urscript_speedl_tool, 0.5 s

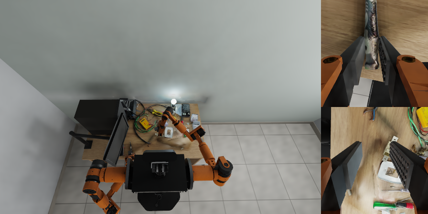R -4 1287 488, -16 99 -3, -17 0 98, 36. L -276 1511 350, -9 90 42, 97 -1 23, 18. Camera 1530, 1 86 52, 100 -1 0

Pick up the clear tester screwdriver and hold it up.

speedl(in_tool([0.000, 0.000, 0.000, 0.00, 0.00, 0.00]), a=5) # right
rq_move(124) # right
speedl(in_tool([0.018, -0.002, -0.047, 0.01, -0.01, 0.00]), a=5) # left
rq_move(1) # left
